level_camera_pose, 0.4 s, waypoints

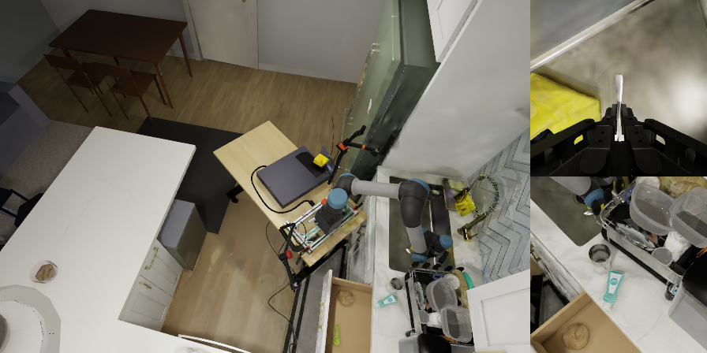R 1078 1909 580, -5 100 -5, -67 -7 -74, 5. Camera 1732, 0 84 55, 100 0 0
R770977395495600495433493426005

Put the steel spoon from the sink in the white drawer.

R757933398495600495433493426000
